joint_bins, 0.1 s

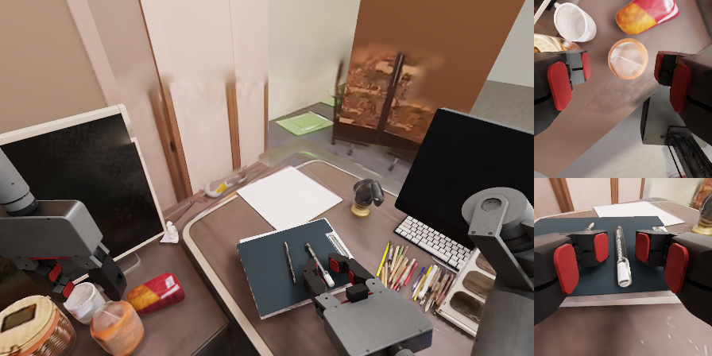R joints -23 97 -42 -118 -6 113 123, 561 -150 105, 89 26 -37, 28 -96 0, 32. L joints -140 -63 125 -116 -64 132 -62, 462 436 137, 2 1 -100, -2 -100 -1, 106. Torso joints 514. Base. Camera 132 -1 732, 80 1 -60, 0 -100 -1

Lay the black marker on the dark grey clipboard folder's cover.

128 128 129 126 128 130 127 98 128 128 128 128 128 128 128 255 128 128 128 128
